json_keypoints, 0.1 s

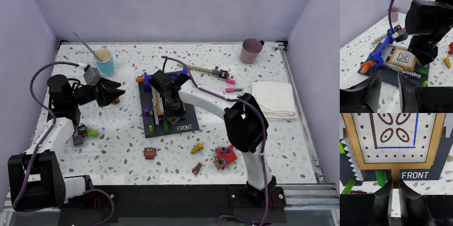R 294 -6 56, 24 4 -97, 15 -99 0, 12. L 333 183 220, 49 -87 -6, -87 -49 0, 27. Camera -168 10 949, 48 0 -88, -1 -100 0
{"right": {"points": [265.3, -10.2, 172.7, 291.9, 9.9, 56.4, 296.8, -21.6, 56.4]}, "left": {"points": [273.6, 287.4, 227.5, 312.1, 171.5, 220.4, 353.4, 195.0, 220.2]}}

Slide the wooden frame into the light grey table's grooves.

{"right": {"points": [295.4, -8.2, 173.2, 320.5, 3.3, 55.9, 324.0, -16.4, 56.5]}, "left": {"points": [273.6, 287.4, 227.6, 312.6, 171.7, 220.6, 353.1, 194.8, 220.4]}}
